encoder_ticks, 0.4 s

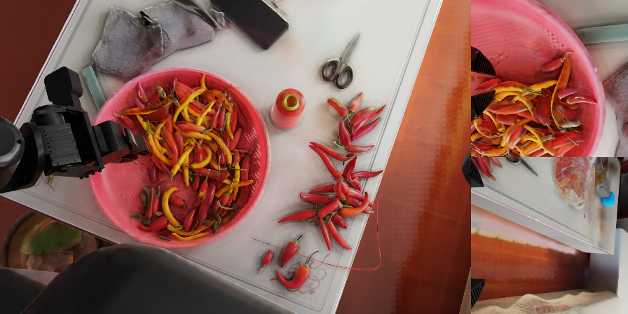R joints 10 -9 -17 -115 9 46 40, 465 -344 198, 77 22 -59, 26 -97 -2, 94. L joints -13 74 -68 -121 133 -10 36, 252 241 78, 22 -25 -94, 63 -70 34, 16. Camera 155 2 967, 17 7 -98, 37 -93 0
2156,1943,1851,735,2150,2569,2508,94,1895,2885,1270,673,3562,1933,2458,16

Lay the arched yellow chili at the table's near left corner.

2156,1943,1851,735,2150,2569,2508,94,1920,2849,1300,700,3546,1937,2468,18
